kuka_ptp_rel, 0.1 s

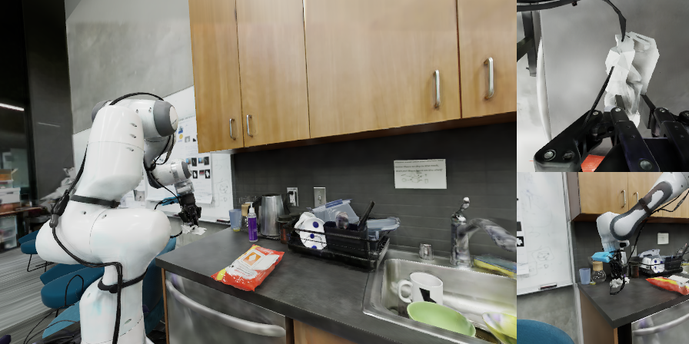R joints 37 13 3 -113 -16 116 131, 461 321 257, 3 -26 -97, 99 13 0, 24. Camera -175 -526 524, 82 57 -2, 57 -82 -6

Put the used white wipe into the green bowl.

PTP_REL {A1 -0.83, A2 -0.16, A3 -0.51, A4 -0.03, A5 1.02, A6 -0.03, A7 -0.93}
GRIP(12.4)
